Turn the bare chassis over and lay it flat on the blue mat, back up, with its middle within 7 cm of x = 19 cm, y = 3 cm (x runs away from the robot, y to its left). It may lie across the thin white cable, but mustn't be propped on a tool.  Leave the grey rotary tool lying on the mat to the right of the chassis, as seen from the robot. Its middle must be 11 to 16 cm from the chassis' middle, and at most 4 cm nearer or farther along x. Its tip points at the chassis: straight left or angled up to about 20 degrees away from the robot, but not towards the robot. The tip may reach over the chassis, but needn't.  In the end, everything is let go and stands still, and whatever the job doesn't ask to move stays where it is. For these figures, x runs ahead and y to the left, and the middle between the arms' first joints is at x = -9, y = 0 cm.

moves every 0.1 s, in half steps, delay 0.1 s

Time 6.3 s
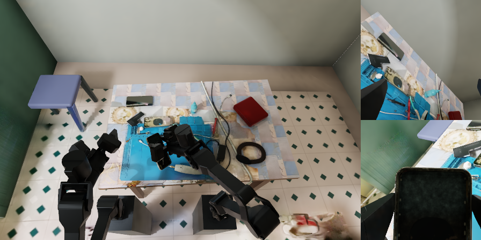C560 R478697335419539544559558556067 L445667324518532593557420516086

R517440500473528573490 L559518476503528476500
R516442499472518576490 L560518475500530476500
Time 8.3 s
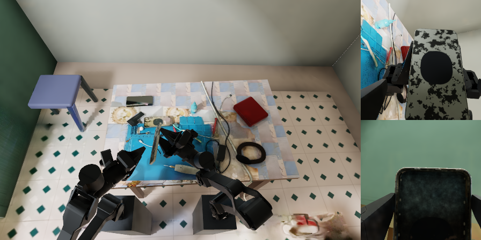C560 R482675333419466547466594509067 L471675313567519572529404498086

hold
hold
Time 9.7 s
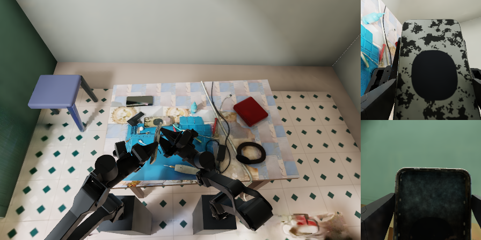C560 R482674333419465547465593509067 L482675320571517568531405491067

L500502500500500500494
L500500500500500500494
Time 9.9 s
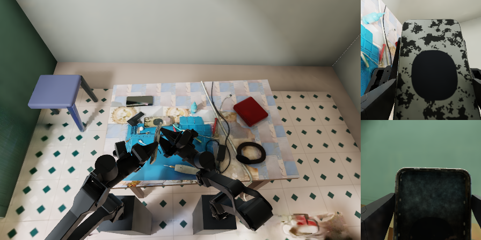C560 R482674333419466547466593509067 L482675320571517568531405491067

L500500500500500500504
hold
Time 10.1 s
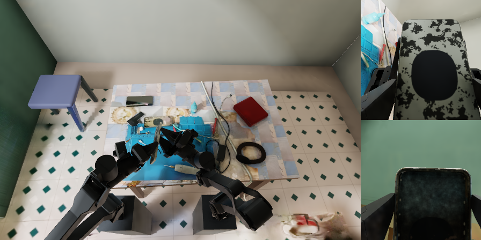C560 R482674333419466547466593509067 L482675320571517568531405491067

R500500500500500500519
R500502500500500500519
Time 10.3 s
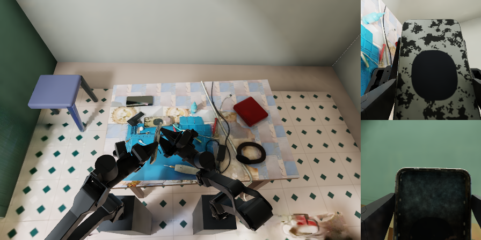C560 R482675333419466547466593509073 L482675320572517568531405491067

R511504495500504497513
R521508488501506494500
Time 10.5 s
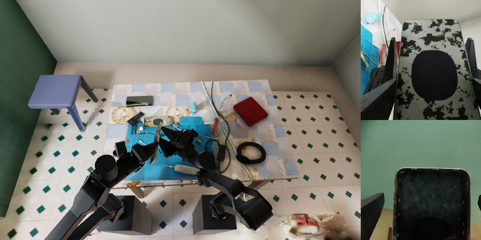C560 R483675333419466547466594509086 L482675320572517568531405491067

R536514485505514482500 L492502503501498504500
R546518482509522471500 L486504505503496508500
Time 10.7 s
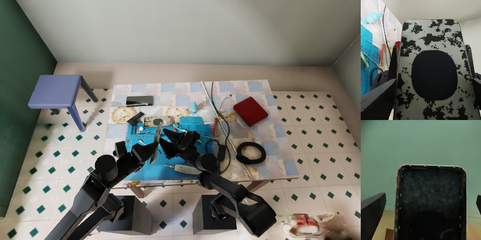C560 R486675331420468550470595512086 L481676320571518568532406492067

R552526483513528452500 L484512509508498519500
R556528485515532441500 L485518510511500526500
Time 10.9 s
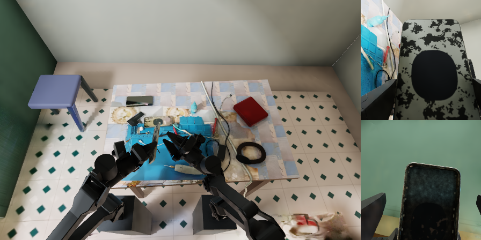C560 R491677329421478556486597519086 L480677321569520569537408490067

R554530489515528431500 L486528512515502536500
R549530490514522429500 L486536515517504542500
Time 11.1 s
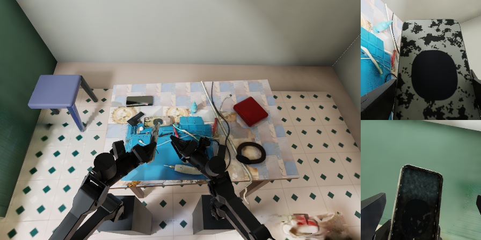C560 R497681328424494564512597523086 L478679321568525569547413485067

R545530491513512428500 L487542516518508546500
R542532490512508426500 L487546516516510547500
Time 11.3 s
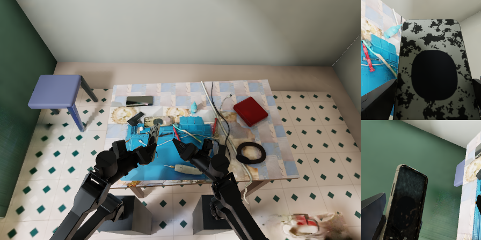C560 R502684327428511568537589525086 L476684323564531570560423479067

R538534491511500424500 L490548514515514546500
R533536492508492424500 L491550516514516544500
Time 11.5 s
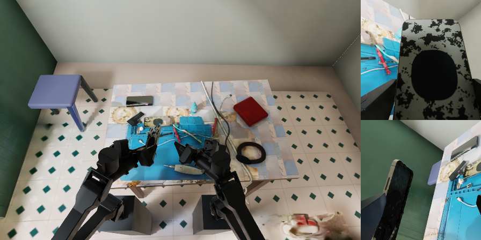C560 R506687326433526569559576529086 L475688325562538568571435472067

R530540491504484426500 L493552515513520542500
R529544492502478426500 L493556515513520542500
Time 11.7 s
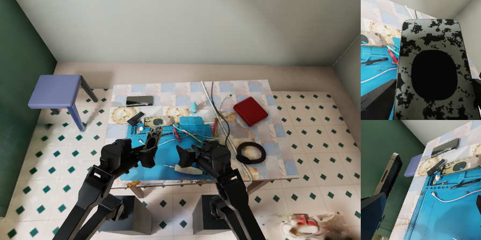C560 R508689325436537567571562533086 L475692326561543567576444467067

R526542492500470430500 L491560516511522541500
R523544491499466432500 L493560515510524539500
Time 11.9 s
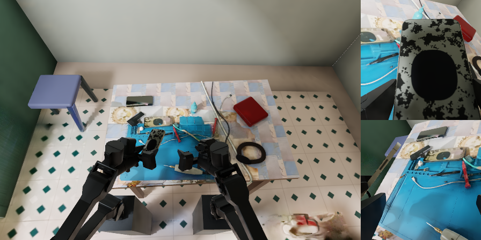C560 R511695324444556561583537542086 L474701328558552562581460458067

R519548489495458437500 L493564515511524536500
R516550489492452440500 L495566513511526534500
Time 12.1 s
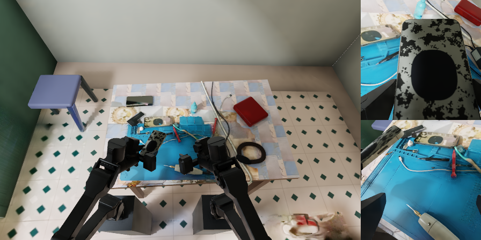C560 R513699323450569553583519553086 L473707329557558559581472449067

R514550488489446446500 L495572513510526532500
R511552488490442451500 L496576512509528530500
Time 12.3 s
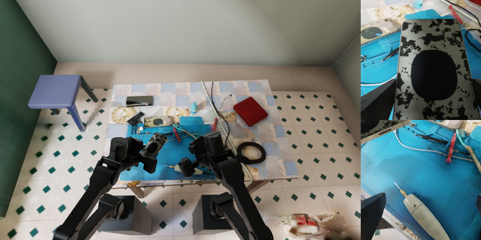C560 R514705322456581540574507567086 L472714330556562556579483441067

R511552488489440456500 L496580512507526524500
R507556485486438459500 L495584511505522521500
